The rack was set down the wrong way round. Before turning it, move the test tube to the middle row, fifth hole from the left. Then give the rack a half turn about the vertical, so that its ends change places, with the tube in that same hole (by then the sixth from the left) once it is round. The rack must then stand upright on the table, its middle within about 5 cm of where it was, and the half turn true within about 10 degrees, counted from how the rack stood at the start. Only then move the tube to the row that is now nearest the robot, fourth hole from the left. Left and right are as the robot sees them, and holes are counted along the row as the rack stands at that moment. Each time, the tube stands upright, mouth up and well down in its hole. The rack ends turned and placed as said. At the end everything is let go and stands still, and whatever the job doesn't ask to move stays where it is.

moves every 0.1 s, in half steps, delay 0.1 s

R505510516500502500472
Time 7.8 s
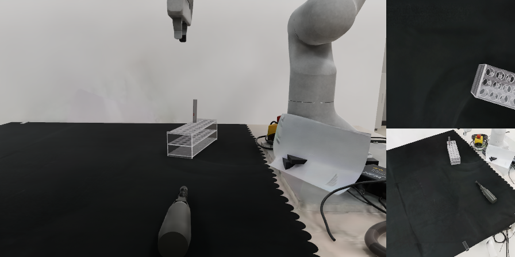C512 R491485449499600500508500600078e607399441

R509520532500504500472
R516536555500508500487
R523550575500510500509
R525556581502508500500
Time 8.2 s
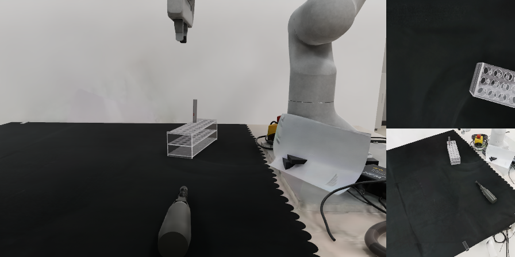C512 R492486452499600499512501599049e607399441

R525562587504506500500
R525564587504506500500
R523564585504506498500
R525566587504506498500
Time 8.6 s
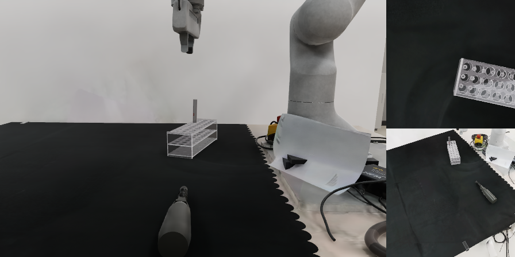C512 R496493463499600499518502598051e606399440

R525566589504506498500
R525566589502506498500
R525566589502508498500
R525568589502508496500
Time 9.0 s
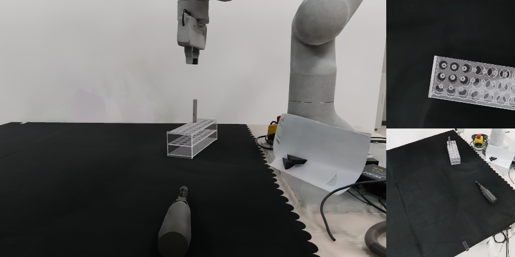C512 R499501475498600499524502597051e601397441

R525566587504506496500
R527568587504506496500
R527568589504506496500
R527566587502506496500
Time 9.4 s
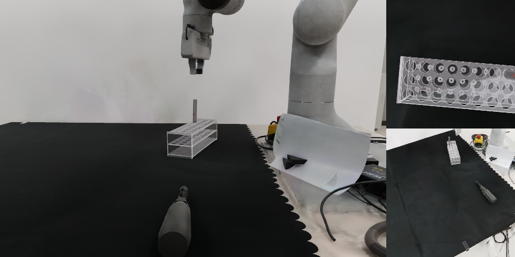C512 R502508487498600499530501595051e593395443

R527564583502504496500
R523556577502504496500
R517548569
R512540562504502496500
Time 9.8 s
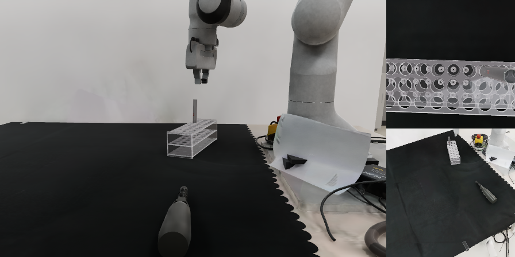C512 R506516497498600498535502594051e585393447

R510534552
R507526538
R507524534
R507520530502498498500
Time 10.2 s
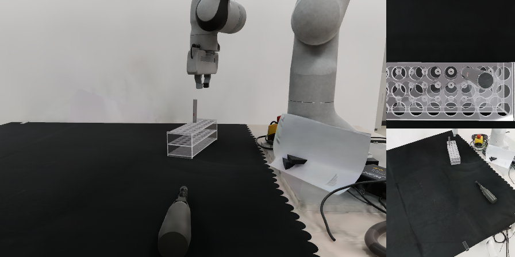C512 R507520503499600499537501593051e579393450

R509520530
R509520530
R509522530
R509522530502498498500
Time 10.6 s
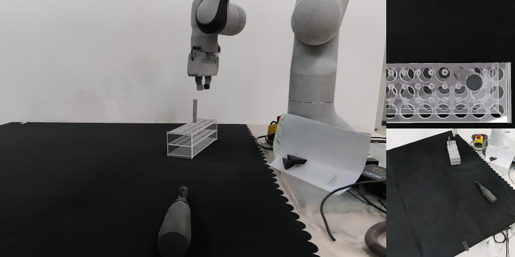C512 R508521505499600499538501593051e577393451

R507520526
R505516520
R503514516
R503510514
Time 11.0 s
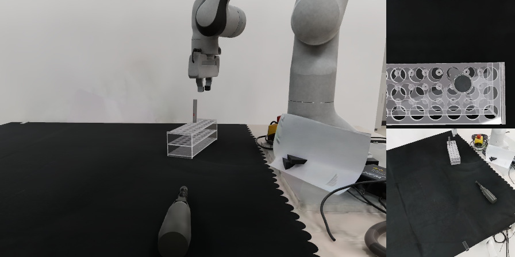C512 R508522507499600500538500592051e575393452

R502510512
R502510512
R502510510
R502508508
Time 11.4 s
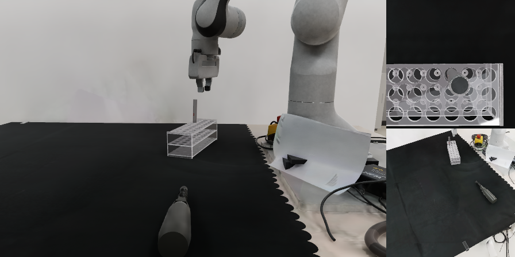C512 R509523508500600500537500593051e575393453

R500504504
hold
hold
hold
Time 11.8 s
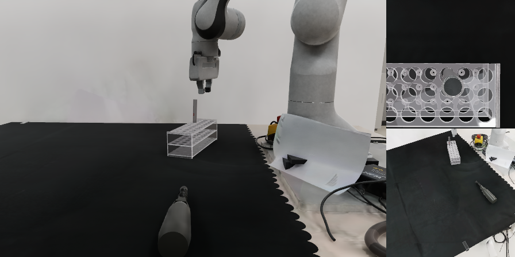C512 R509524509500600500537499593051e573393453

hold
hold
hold
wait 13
R502502496
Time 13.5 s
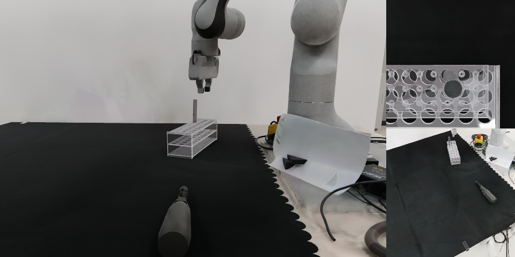C512 R508524509500600500537500593051e573393453

R504502496
R492514502498500500500
R480524509496500502500
R471538515496500502500
R467548521496500500500
R467552529
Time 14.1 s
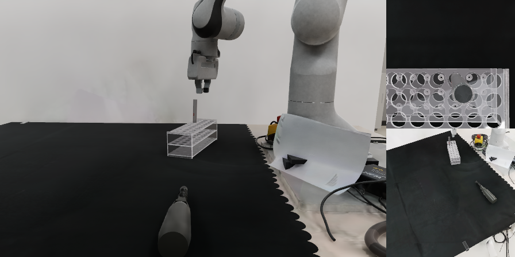C512 R507524508497600497537504593051e571394454

R471554531
R475550531502500496500
R479544529
R483538527
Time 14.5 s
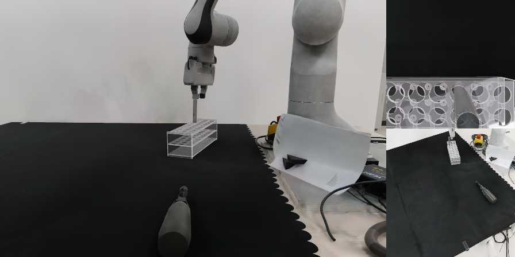C512 R504530509496600495537506593051e564395457

R485536523
R485534521
R485536519
R485532517
